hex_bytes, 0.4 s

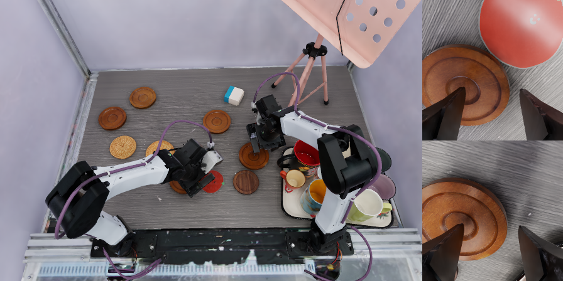R 167 926 497, -13 95 27, 96 6 26, 62. L -87 922 371, 28 92 27, 58 5 -81, 62. Camera 951, -2 86 50, 100 2 0

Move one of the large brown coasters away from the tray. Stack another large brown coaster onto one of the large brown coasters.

80380E80580080080049C7FD7FC8017FD80580049B
